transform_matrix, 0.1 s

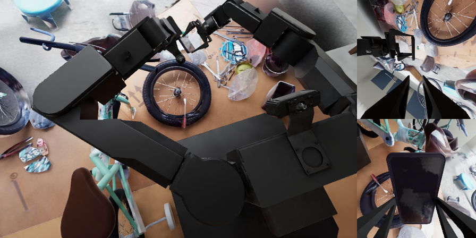R 564 34 414, -5 82 -56, 84 34 42, 76. L 513 130 542, 54 -38 -75, -10 86 -51, 27. Camera 36 256 1075, 29 -10 -95, -31 -95 0
right matrix: -0.533 0.844 -0.051 0.564 0.455 0.337 0.825 0.034 0.713 0.417 -0.563 0.414; gripper: 0.076
left matrix: -0.837 -0.098 0.538 0.513 -0.346 0.856 -0.383 0.130 -0.423 -0.507 -0.751 0.542; gripper: 0.027

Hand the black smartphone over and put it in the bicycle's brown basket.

right matrix: -0.545 0.837 -0.043 0.572 0.435 0.326 0.839 0.044 0.717 0.439 -0.542 0.431; gripper: 0.035
left matrix: -0.835 -0.072 0.545 0.507 -0.333 0.855 -0.397 0.125 -0.437 -0.514 -0.738 0.542; gripper: 0.029
